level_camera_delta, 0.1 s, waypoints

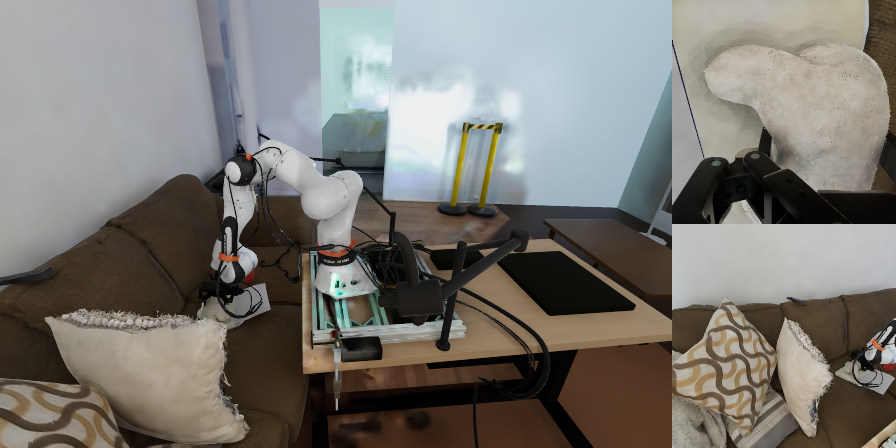R -529 926 1117, -29 96 -6, -94 -29 -19, 75. Camera 992, 0 43 90, 100 0 0

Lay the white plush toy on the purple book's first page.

R494524502501500500461
